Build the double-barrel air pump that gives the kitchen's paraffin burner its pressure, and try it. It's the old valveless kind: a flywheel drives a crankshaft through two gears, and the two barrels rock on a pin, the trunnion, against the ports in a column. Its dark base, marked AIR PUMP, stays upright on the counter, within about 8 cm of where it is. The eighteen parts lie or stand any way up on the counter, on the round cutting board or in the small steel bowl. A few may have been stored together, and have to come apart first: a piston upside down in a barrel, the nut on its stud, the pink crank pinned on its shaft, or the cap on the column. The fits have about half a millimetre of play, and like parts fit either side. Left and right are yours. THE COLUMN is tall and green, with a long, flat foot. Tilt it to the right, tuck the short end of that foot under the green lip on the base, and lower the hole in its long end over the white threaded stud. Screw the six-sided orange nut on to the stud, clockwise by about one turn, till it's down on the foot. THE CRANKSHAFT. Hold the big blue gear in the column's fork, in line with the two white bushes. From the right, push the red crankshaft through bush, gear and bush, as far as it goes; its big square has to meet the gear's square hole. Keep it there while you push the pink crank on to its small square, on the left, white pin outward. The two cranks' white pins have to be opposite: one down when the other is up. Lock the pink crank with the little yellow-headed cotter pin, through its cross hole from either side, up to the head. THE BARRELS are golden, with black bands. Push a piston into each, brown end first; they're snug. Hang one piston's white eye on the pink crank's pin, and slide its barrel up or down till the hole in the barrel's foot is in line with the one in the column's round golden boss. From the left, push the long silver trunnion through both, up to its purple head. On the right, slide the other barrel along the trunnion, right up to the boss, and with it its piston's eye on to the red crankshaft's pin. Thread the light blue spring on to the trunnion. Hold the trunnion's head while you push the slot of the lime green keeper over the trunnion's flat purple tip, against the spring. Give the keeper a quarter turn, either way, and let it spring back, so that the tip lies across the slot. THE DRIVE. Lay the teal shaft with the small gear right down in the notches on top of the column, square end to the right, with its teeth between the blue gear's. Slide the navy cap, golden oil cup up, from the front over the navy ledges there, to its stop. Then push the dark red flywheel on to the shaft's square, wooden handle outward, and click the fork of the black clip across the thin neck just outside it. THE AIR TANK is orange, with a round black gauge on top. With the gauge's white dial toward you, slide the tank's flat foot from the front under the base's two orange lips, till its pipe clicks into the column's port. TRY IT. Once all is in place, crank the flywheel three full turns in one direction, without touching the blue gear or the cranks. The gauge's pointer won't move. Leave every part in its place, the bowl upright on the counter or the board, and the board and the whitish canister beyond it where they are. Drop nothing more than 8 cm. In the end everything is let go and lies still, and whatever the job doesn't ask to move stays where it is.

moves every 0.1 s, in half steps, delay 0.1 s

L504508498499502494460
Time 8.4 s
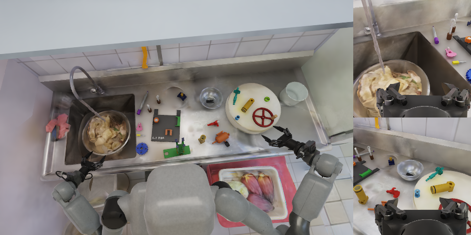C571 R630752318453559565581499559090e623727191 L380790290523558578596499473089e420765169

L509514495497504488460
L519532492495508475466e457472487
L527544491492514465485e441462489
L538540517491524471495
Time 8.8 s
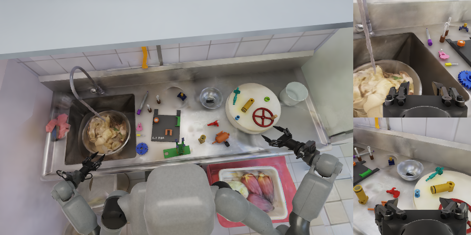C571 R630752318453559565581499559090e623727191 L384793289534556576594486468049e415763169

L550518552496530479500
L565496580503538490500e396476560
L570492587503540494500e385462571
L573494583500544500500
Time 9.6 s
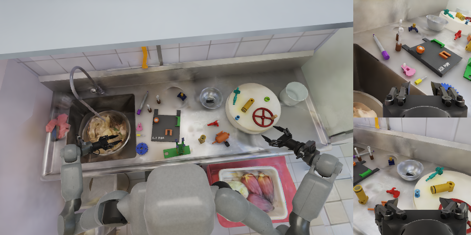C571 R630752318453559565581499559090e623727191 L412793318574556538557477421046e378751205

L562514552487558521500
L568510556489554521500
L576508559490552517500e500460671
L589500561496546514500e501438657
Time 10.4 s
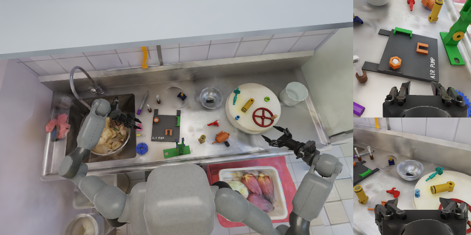C571 R630752318453559565581499559090e623727191 L448794340564575485500480402046e378736263

L589526561521526523500
L560550553522514519500e536486551
L535564548525504513500e517492524
L503560527515498512500
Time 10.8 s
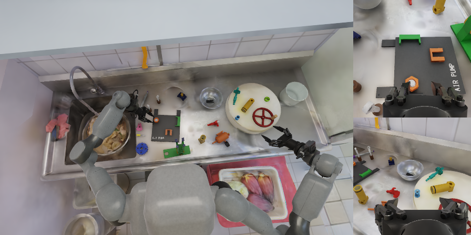C571 R630752318453559565581499559090e623727191 L461801351553584491491495401046e387734276

L505538511509500505500
L504516504
L500508498
hold
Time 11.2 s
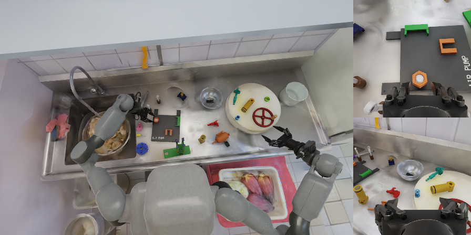C571 R630752318453559565581499559090e623727191 L461808353550586496492500400046e387735276

hold
L504508500500496502500
L510514501500492502500
L518526498498494500500
L525534497
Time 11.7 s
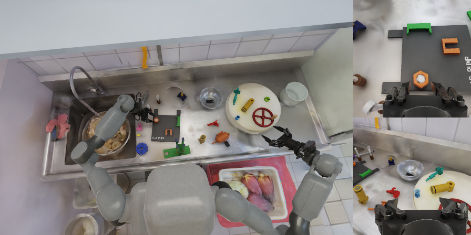C571 R630752318453559565581499559090e623727191 L462810354550587498495501400046e387736276

L518534498
L510528499e505498507
L504514500500498502460e500492504
L500504500500498502460
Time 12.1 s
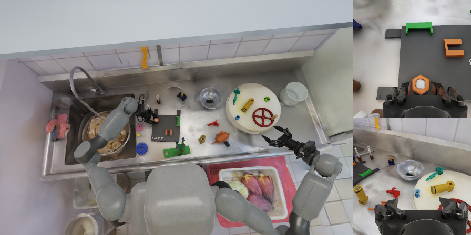C571 R630752318453559565581499559090e623727191 L466816353550586498496500400041e389738277

L500498502500500500465
L500500500500500500468
L500500500500500500468
L500498500500500500468
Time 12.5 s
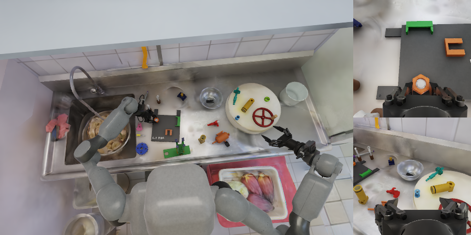C571 R630752318453559565581499559090e623727191 L466816353550587498497500400034e389738276

L500498500500492500490
L500498502500482500490
L502498502500472500490
L500498502502466500490
L500498502502464498490
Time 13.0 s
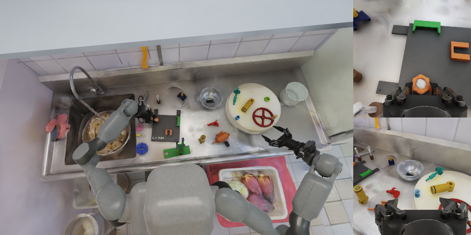C571 R630752318453559565581499559090e623727191 L466816354549587505512499401034e387739274

L500498502502462498490
L500498502500462500490
L500498502502464500490
L500498502502464500490
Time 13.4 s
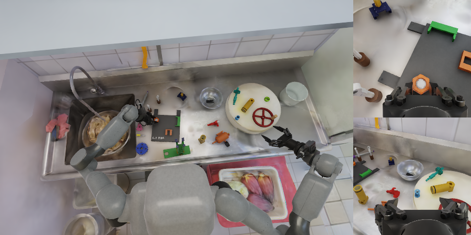C571 R630752318453559565581499559090e623727191 L466816354547586520542498409034e383737269

L496498500502464504490e469368541
L496498500502462504490e486404531
L498498502502464504490
L498498502502464502490
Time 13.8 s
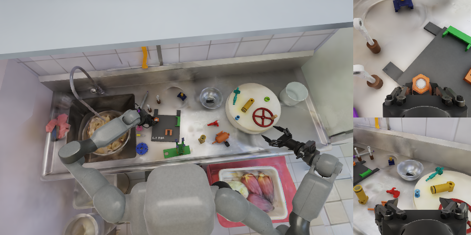C571 R630752318453559565581499559090e623727191 L465816354538587532566499425034e378721273

L498498502502464502490
L498498500502464502490e502502502
L500498502502464500490
L500498502502464500490
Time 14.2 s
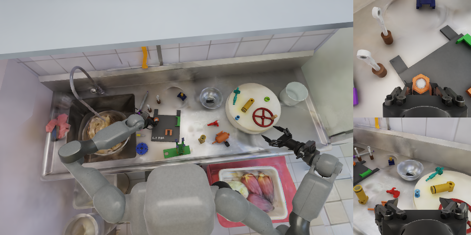C571 R630752318453559565581499559090e623727191 L465816354527587541583500445034e379721274

L500498502500464500490
L498498502500464500490e514498518
L498498502502462500490e515492524
L498498502502464502490
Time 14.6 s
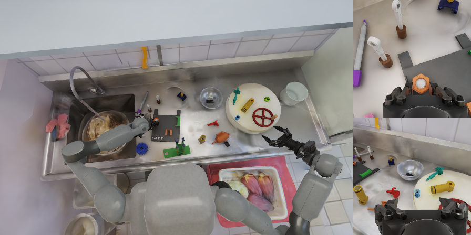C571 R630752318453559565581499559090e623727191 L464816354515587547595500470034e381724275

L498498500500464502490
L498498502500462500490
L498498502502462500490
L498498502502464502490
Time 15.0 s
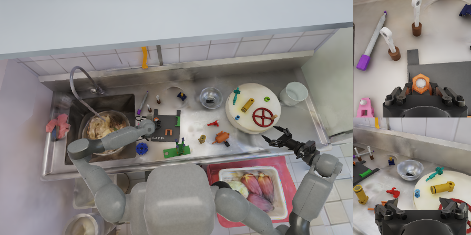C571 R630752318453559565581499559090e623727191 L464815354503587550600500493034e385726279

L498498502500464502490
L498498502500462500490
L498498502500462500490
L498498502500464500490
